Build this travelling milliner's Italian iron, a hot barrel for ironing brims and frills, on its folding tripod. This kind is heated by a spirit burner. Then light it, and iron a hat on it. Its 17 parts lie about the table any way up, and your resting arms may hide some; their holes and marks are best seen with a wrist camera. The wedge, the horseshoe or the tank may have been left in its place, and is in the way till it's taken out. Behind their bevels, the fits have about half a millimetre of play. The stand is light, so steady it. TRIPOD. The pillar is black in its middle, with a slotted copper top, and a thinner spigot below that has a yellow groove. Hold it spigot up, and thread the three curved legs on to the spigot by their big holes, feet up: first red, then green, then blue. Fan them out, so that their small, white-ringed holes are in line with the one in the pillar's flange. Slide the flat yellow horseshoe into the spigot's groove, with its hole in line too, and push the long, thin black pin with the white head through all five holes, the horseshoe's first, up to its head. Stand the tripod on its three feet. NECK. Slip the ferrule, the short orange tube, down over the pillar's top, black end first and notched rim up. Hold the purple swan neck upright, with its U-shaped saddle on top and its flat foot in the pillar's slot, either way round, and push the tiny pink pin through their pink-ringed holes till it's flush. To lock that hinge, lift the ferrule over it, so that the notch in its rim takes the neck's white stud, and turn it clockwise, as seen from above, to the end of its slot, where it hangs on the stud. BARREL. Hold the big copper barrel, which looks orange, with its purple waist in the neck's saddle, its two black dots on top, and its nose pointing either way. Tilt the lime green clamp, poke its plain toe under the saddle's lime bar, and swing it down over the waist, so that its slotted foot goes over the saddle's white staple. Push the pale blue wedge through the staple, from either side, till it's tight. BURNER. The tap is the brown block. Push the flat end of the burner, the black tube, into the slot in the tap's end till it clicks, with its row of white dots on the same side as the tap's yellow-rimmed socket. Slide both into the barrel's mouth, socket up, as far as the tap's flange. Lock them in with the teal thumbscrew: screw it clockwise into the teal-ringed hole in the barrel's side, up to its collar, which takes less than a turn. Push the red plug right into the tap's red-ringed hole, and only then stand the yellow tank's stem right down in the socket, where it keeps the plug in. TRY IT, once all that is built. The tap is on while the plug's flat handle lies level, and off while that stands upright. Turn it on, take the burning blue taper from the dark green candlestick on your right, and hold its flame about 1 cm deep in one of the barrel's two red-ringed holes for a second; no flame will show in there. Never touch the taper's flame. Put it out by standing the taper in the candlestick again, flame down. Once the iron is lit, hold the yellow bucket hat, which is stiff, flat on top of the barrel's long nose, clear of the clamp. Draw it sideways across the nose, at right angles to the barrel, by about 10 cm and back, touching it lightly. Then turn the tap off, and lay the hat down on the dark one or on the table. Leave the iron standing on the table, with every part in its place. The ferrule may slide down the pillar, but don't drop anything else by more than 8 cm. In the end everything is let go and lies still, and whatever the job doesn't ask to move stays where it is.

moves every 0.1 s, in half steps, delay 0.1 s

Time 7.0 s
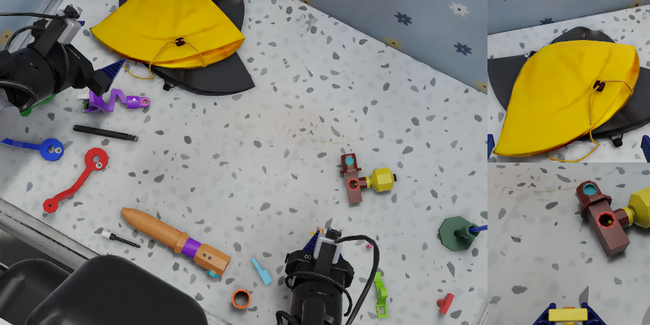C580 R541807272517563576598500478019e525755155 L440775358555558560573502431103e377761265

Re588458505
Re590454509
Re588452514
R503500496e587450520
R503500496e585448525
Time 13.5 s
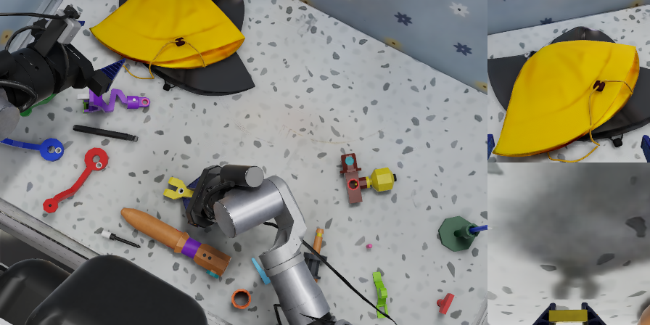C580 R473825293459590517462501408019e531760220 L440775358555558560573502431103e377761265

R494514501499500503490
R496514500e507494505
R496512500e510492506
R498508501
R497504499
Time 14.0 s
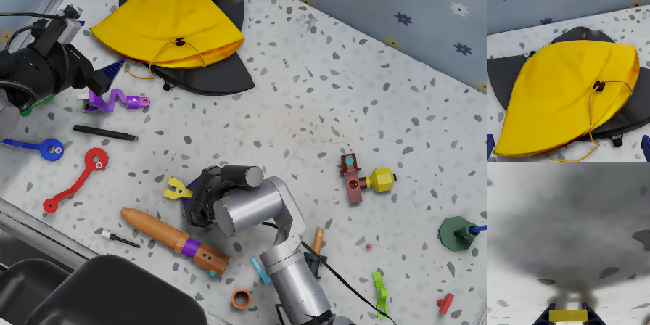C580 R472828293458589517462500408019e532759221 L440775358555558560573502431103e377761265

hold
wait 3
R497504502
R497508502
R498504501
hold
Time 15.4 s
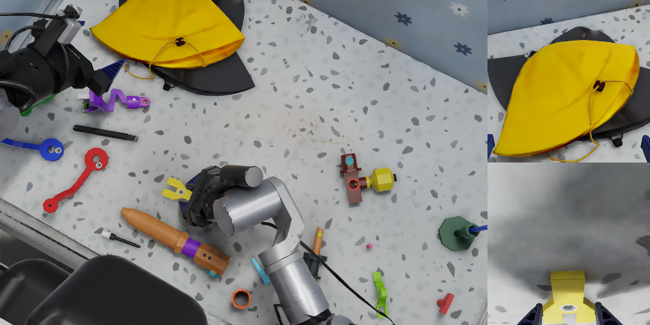C580 R471830293458589517462500408039e531759221 L440775358555558560573502431103e376761265

hold
hold
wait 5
R516476491 L491508480492498507460
R532452484500504500500 L483518457484496512460
R540442485500506500500 L480520449481496515460
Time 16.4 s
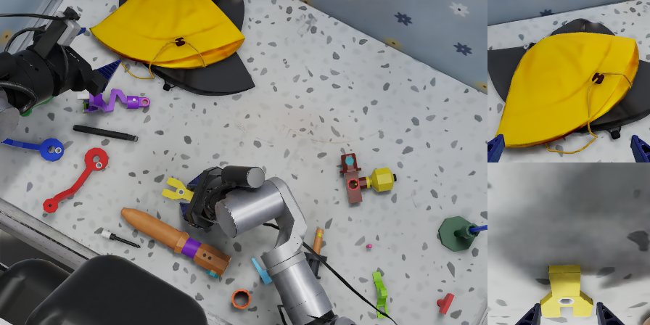C580 R474826292458589517461500408040e533759219 L438776355552562558574501432080e376761265

R520462491 L488512470490498510468
R531484482497510499508 L490510469490500510481
R553492468494520497508 L482520455483498514493
R563494462494524497505 L480522449481496515500
R534494479497514499500 L490512469489498509500
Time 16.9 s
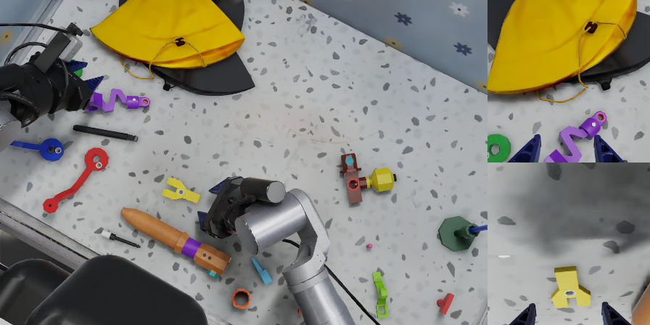C580 R484819287462590519451498413047e541757212 L434780344543576549576500435039e373759267

R536498478496516497500 L490512469489498509500e475478512
R551496469494524497500 L481518454481496515500e464468518
R557498463494524497500 L478522448480498518500
R554496465494524497500 L480522445479498516500
R559496462494528497500 L479522438478498517500e471466521
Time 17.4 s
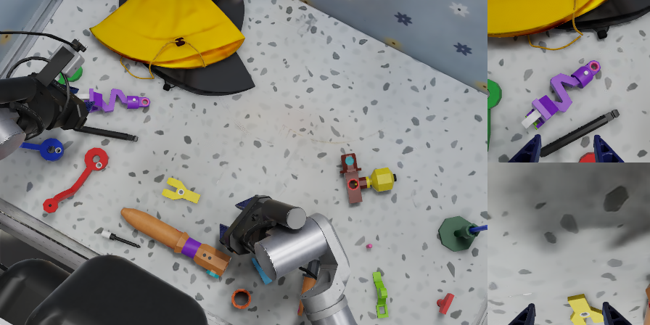C580 R497818279468592521436495424048e546756201 L429785333531587538578499438038e368754270

R548496471495522498500 L483516454483498514500e464458522
R543496471494522497500 L478522453483498514500
R550494470493528495500 L475526439478496517500
R542496472494522497500 L480520449481498515500e482468521
R538496474495522498500 L485516453483498514500e479458528
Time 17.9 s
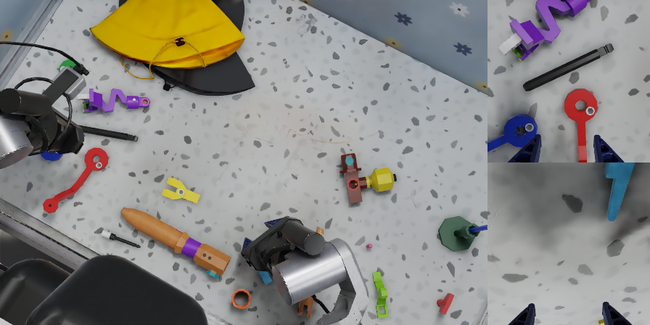C580 R510817271476594522420493441048e550754190 L423791318517596521581498441038e364748274

R545496470494528497500 L475522443478496517500
R539498476494522497500 L480520452480498514500
R532496480494520497500 L484532463486498512500e490476515
R536496478494526497500 L483548461485498513500e488476511
R533496477494524497500 L484552459484498512500
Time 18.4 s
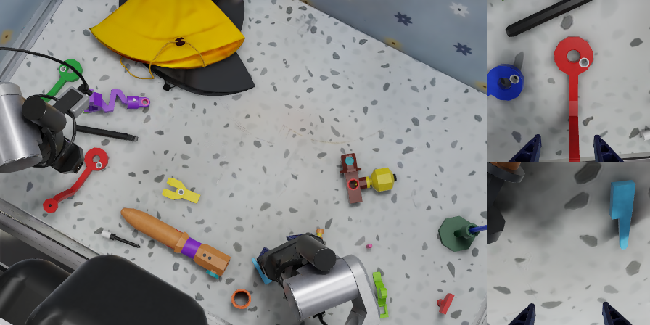C580 R519816265483596521409493460048e551752184 L419797307505600506583499444038e361742279

R531496478494522497500 L492558477492498507500
R530496481495522496500 L498568492e493492499
R527498483496520497500 L498568492e491484505
R517498486497514499500 L492548498
R524496482494522497500 L496520497
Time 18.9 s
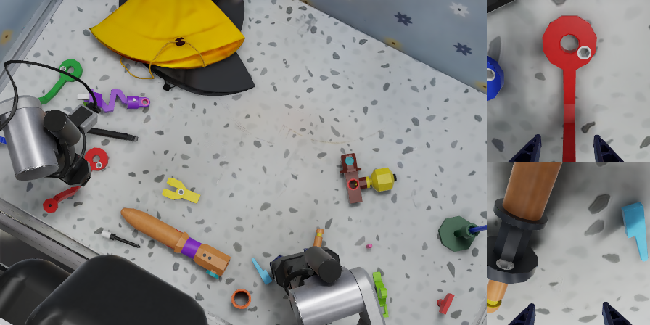C580 R527815261489597520403494478048e551752179 L417813303501600501583500444038e360740279

R528496480491528496500 L499504498
R520496486494520497500 Le494478517
R516496488496520497500 Le493472520
R516496488495522498500
R512498489495520498500
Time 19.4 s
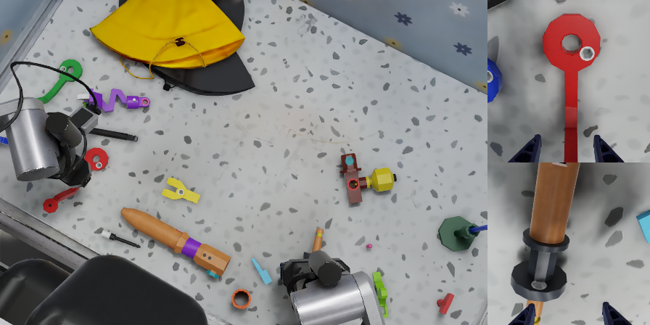C580 R533815256496599515400496499048e550752178 L417814303500600501583500444038e359737281

R509498495496514497500
R507496496497514499500e514490504
R509496495496516497500e516486505 Le495476516
R512496493495516496500 Le496476518
R509496492496516497500
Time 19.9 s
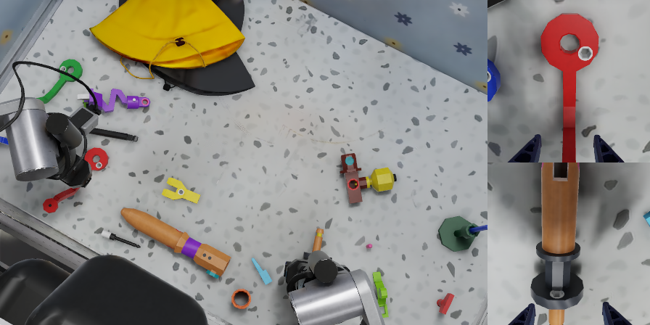C580 R535814254500599511401498515048e551751179 L417814303500600501583500445038e359736282

R505498497499510498500
Re514488504
Re515486503
hold
hold
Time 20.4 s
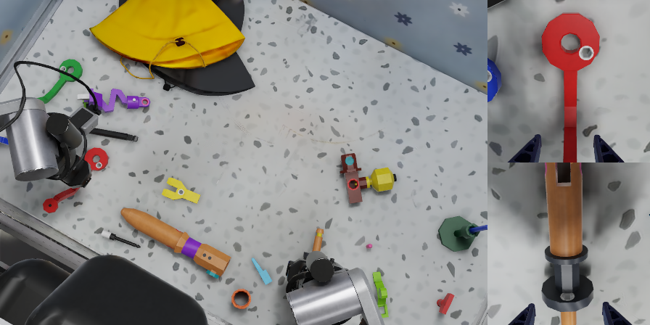C580 R537814254502599510402500521048e553750180 L417814302500600501583500444038e359735283

hold
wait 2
L494502490
L490502483
L485502481
L489500488
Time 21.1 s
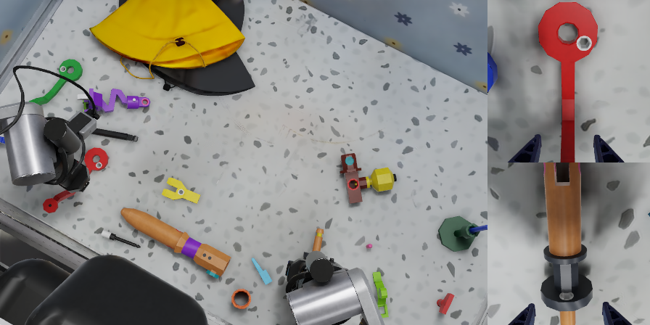C580 R536814254502599510402500521048e553750180 L416814300500600500583500444038e357734282

L490500490
L492500491
L492500491
L492500491
L493500495
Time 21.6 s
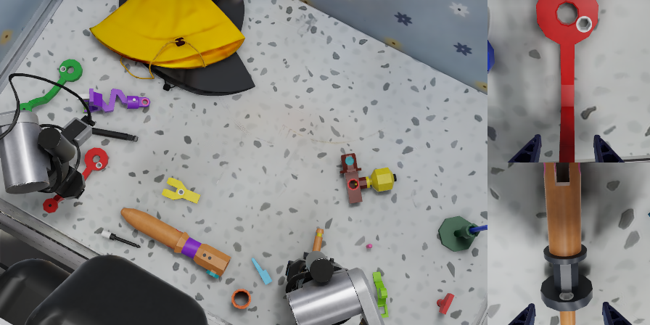C580 R536814254502599510402500521048e553750180 L414814297500600500583500444038e355732280

L495500498
hold
hold
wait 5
R501524502
R504544503499500503500
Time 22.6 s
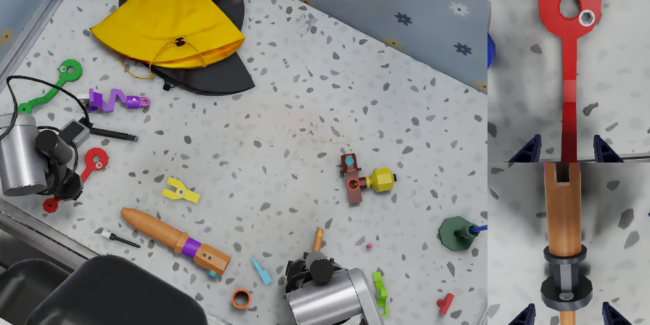C580 R537814254502599511402500521048e553750180 L413814296500600500583500444038e354732279

R502548499
R503534498
R499528498
R500526500
R499524498
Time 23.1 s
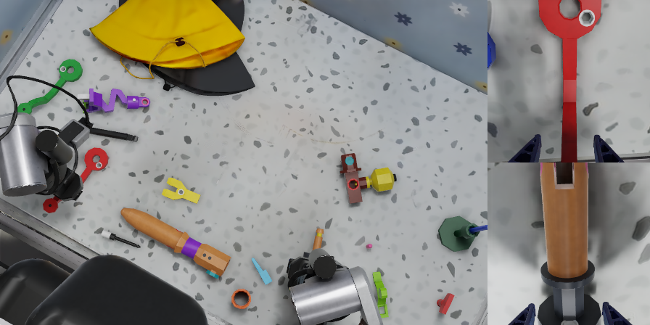C580 R537823255501599510402499521048e551752179 L413814296500600500583500444038e354732279

R499520498
R499516498
R500514500
R500516500
R499516498
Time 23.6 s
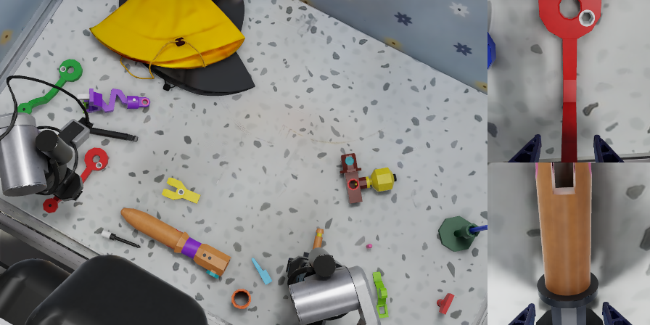C580 R537827255501599510402499521048e549753180 L413814296500600500583500444038e354732279

R499510498
R499506498
hold
hold
hold
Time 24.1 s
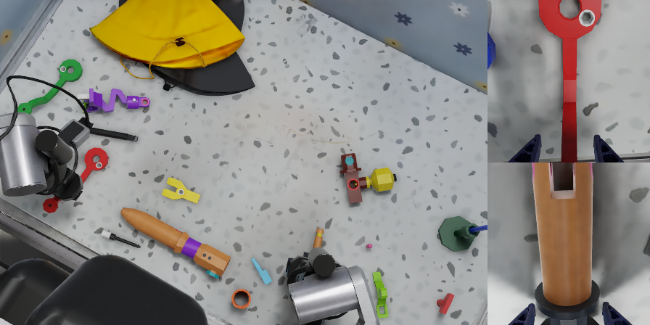C580 R537829255501600510402499521048e549753180 L413814296500600500583500444038e354732279

R499504498
R499506498
R499506498
R500506500
hold
hold
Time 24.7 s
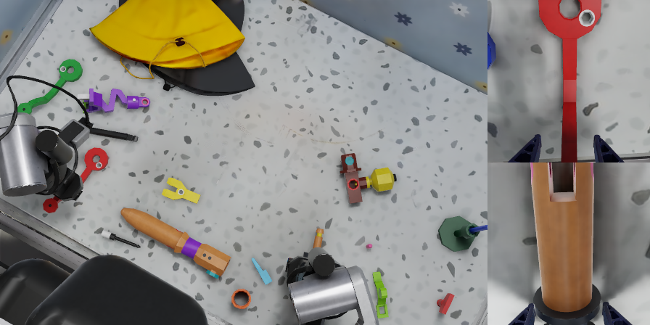C580 R537830255501600510402499521048e549754180 L413814296500600500583500444038e354732279

hold
hold
R499500498500500500460
R499500498500500500460
R500500500500500500467
R500500500500500500480
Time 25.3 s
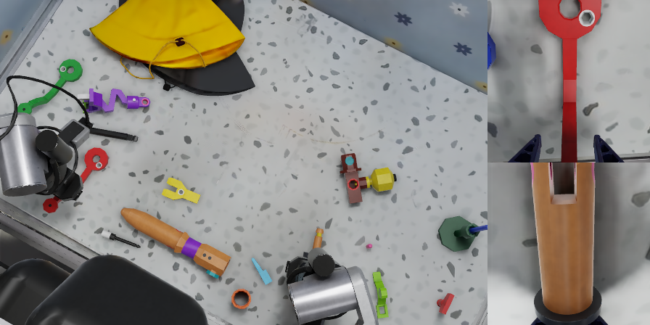C580 R537830255501600510402499521021e549754180 L413814296500600500583500444038e355732279

R500500500500500500480
R500500500500500500480
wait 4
L504524503497502499500
L506544503
L505546502
L504528500
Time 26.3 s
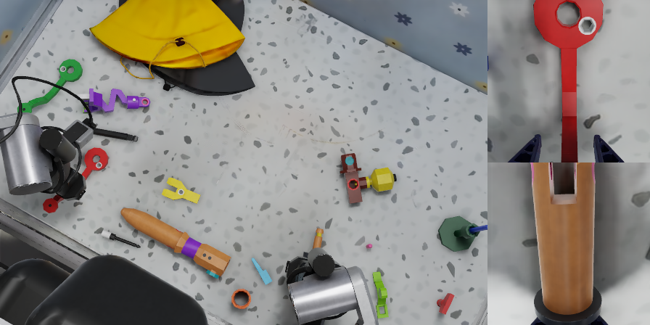C580 R537830255501600510402499521022e549754180 L414821297501600500583499444038e356735278

L503522498
L503524498
L501522497
L502518499
L502516499
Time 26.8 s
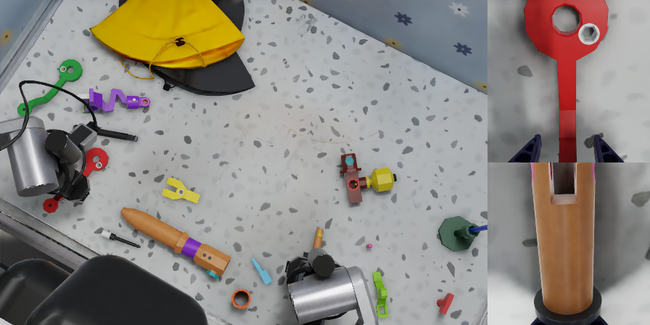C580 R537830255501600510402499521022e549754180 L414826297501600500583499444038e357738277

L502514499
L502514499
L503514498
L503510498
L502504499
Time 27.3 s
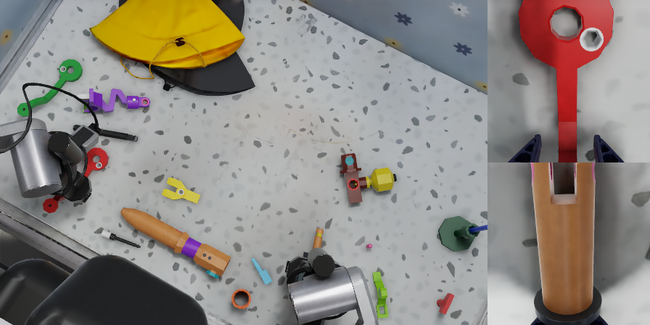C580 R537830255501600510402499521022e549754180 L414829297501600500583499444038e358739277

hold
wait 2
L502504499
L502506499
L502506499
L502506499
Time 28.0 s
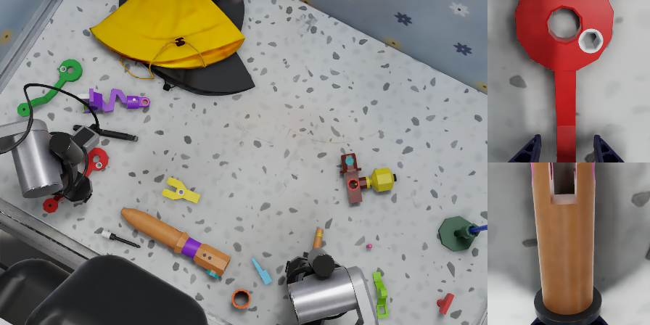C580 R537830255501600510402499521022e549754180 L414830297501600499583499444038e358740277

hold
hold
hold
hold
L500500500501502502462
L500500500501502502462
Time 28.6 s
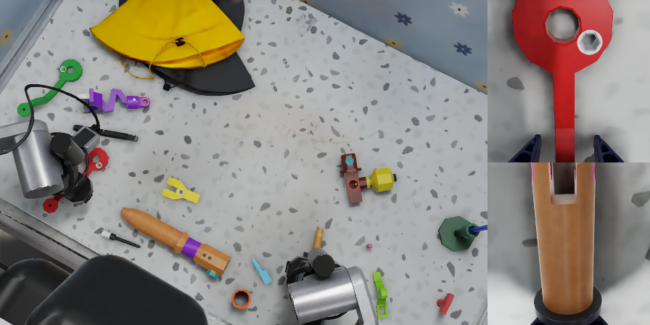C580 R537830255501600510402499521022e549753180 L414830297500600500582500443023e358740277

L501500497500500500478
L500500500500500500489
L500500500500500500489
L500500500500500500489
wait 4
R499452503501498502490 L502452499
R497404504 L506404499
R498416524514494501490 L528412509503498498490
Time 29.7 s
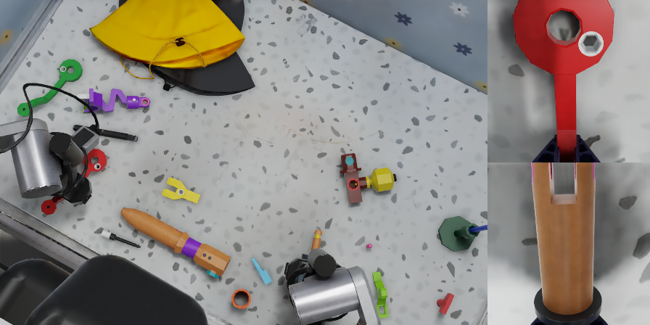C580 R536824254499600509402497520022e550752179 L414824296500600498583499444012e359739278

R488450532523490503490 L548438507503496498490
R484466525519490505490 L556448505502494499490
R491478517513494502490 L538466506
R492486518514494504490 L541472504502498499490e528490542
R486488524517490506490 L550466499500494500490e542490554
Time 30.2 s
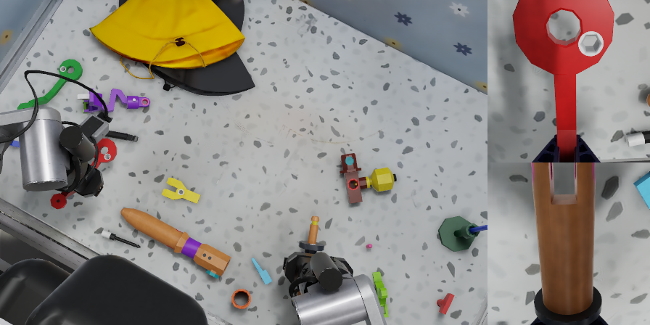C580 R533813262494597525401491511022e552749176 L425810296500600499586499449012e365738286

R485486527519490505490 L561458507502496499490
R491490517513494502490 L543472503
R491490517514494504490 L541472504502496499490e539486540
R487488526519490505490 L549464502501492502490e552480551
R487488526519490505490 L559458508503494501490
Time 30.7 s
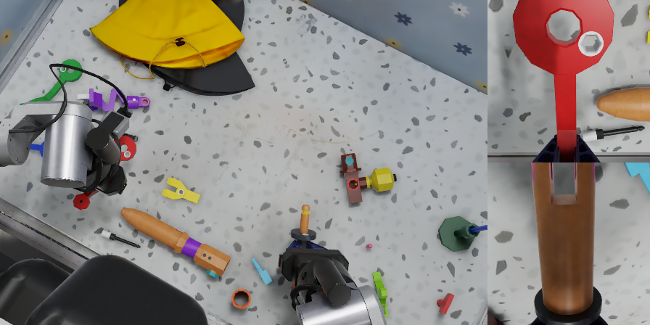C580 R529810267488592538401486502022e551749172 L437802296500600499588499453012e374737296

R493492516513494502490 L541474504
R491492517514494504490 L541474504500496500490e542478534
R486488524519490505490 L549464502500494500490e555468540
R487488526519490505490 L560458510504494500490
R493492516511494503490 L540474502
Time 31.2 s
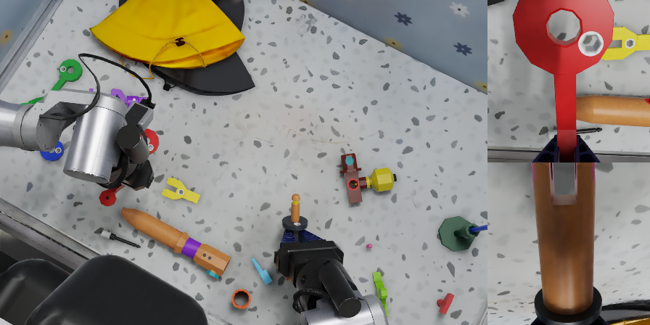C580 R525807274479583552402482489022e550748168 L451792297500600500591500458012e390733306

R494492517513494502490 L540472502500496500490e543468527
R489488525519490505490 L550464504500494500490e553458530
R484488525519490505490 L561458511502494499490
R493494516511494503490 L540474502
R489494518512494505490 L539472503503494501490e541462516
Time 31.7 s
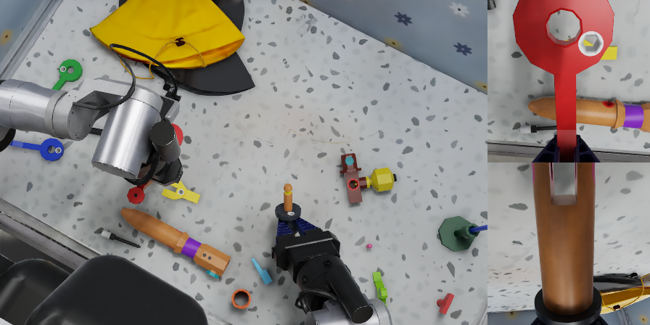C580 R522804279472575560404480480022e549748167 L463784297501600499592499461012e403728311

R486488524519492505490 L550464504501492502490e552450519
R485486527519490505490 L562458509502494499490
R491494517512494505490 L541472504
R493492520514494504490 L539472503503494501490e538458506
R487488526518490504490 L550464504501492502490e550446506
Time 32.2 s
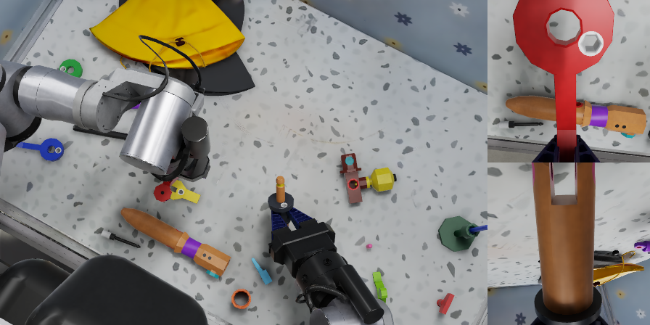C580 R518802284464564568407479470022e550748168 L474777297500600499594500466012e415720314

R486488528519490505490 L563458506502492499490
R492494518513494502490 L541472504502494499490
R490492519514494504490 L539472503500496500490e533456497
R482484526519490505490 L550464504500492500490e544444493
R487488530519490505490 L561456507504492500490
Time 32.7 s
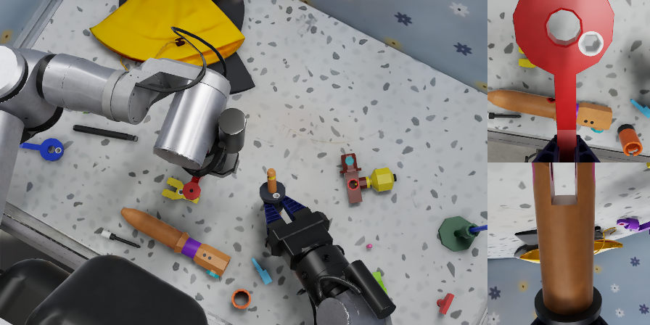C580 R514799290455552573411481459022e549750171 L487768297500600499596500472012e426709314

R493492520512494505490 L540472502
R490486526517492506490 L515490503
R477478541530486508490 L500498504e494464501
R476478548532484512490 Le492456502
R480480546531484510490 L499496510
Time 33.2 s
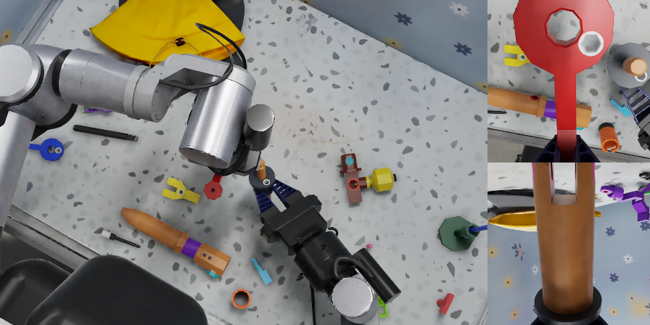C580 R508795298444533576417486445022e542758179 L494764296500600499597500474012e432702312

R491488528517492506490
R490488524515494506490
R485484527519490505490 Le495468498
R485482531520490507490 Le495462498
R496492518511496503490 L499498507
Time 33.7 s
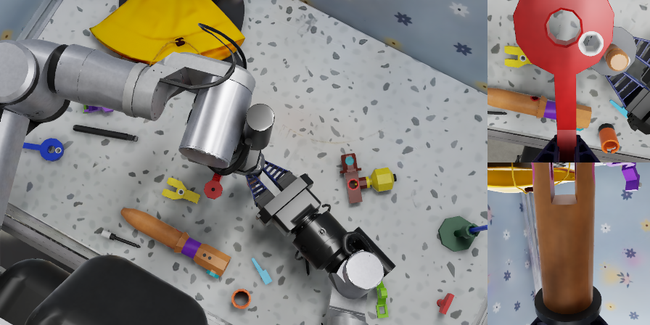C580 R503791305435514574424493435022e534764192 L494764297500600500597500474012e432697312

R496492514507496505490
R493490513511494503490
R493490516511496503490
R496492514509496504490 Le496472497
R495492512508496502490 Le496472497
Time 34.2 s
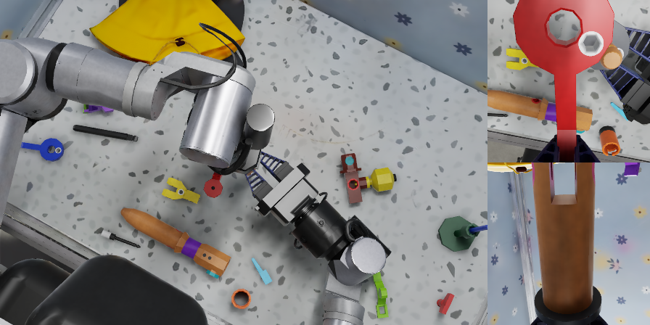C580 R501790309431506572428497431022e532765200 L494764297500600500597500474012e432695312

R495490512508496502490 L498500505
R494490510506496503490
R497492511506498503490
R498494505
R501496502
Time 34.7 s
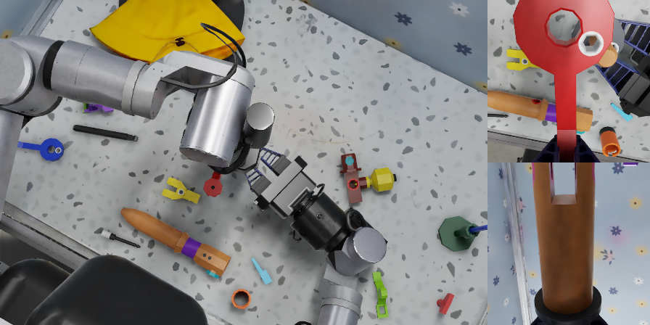C580 R500788311429500570430500429022e531764206 L493764297500600500597500474012e431693312

R501496502e510496501
R501496502
hold
hold
hold
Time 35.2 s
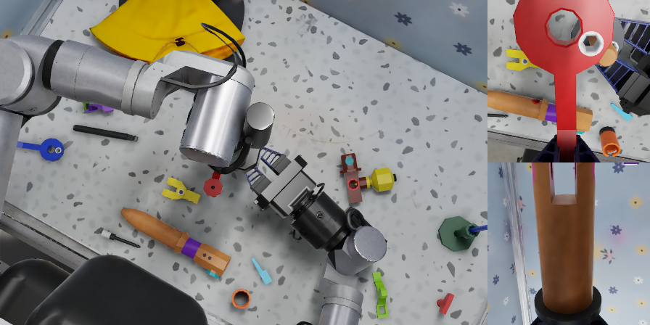C580 R500788311429500570430500429022e532764207 L493764297500600500597500474012e431692312

hold
hold
hold
hold
hold
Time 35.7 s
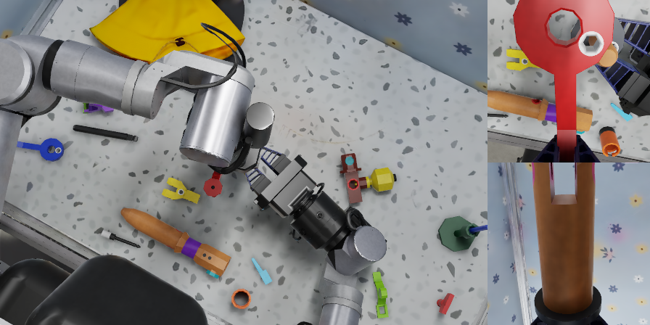C580 R500788311429500570430500429022e532764207 L493764297500600500597500474012e432692312

L508502486
L516504475
L519506473
L512506484
L510506490
L508508491
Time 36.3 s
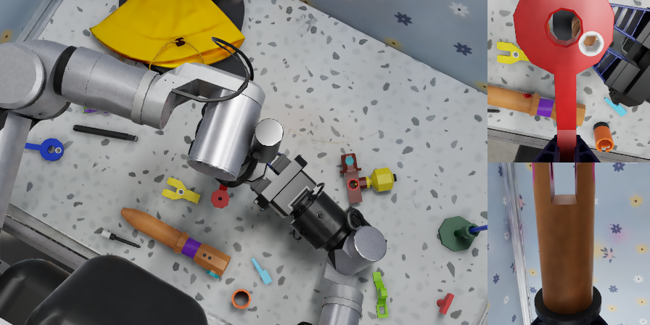C580 R500788311429500570430500429022e532764207 L497765293500600500597500474012e435692310

L508508489
L507506492e510492494
L508508491e510492494
L507506492
L506506490
